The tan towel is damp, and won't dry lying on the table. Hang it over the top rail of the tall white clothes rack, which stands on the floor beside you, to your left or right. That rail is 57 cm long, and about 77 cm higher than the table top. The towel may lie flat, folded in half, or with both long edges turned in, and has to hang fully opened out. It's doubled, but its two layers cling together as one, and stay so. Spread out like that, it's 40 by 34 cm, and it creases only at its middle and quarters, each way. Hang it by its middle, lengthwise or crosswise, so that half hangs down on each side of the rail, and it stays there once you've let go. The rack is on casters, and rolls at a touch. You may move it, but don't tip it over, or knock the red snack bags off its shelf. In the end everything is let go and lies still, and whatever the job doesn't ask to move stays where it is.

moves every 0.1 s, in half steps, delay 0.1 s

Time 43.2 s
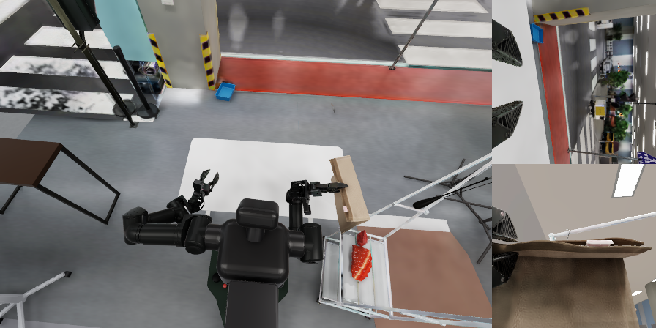C560 R625737358587452488548588501012e570797303 L453800415533520592594500467046e381740308

hold
hold
hold
hold
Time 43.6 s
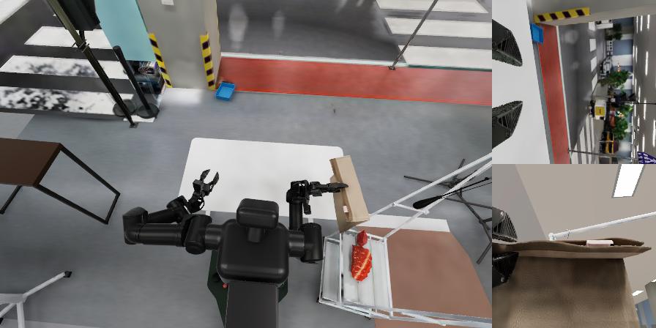C560 R625737358587452488548588501012e570797303 L453800415533520592594500467046e381740308

hold
hold
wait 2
R504456497500502500490
R505412493500504500490
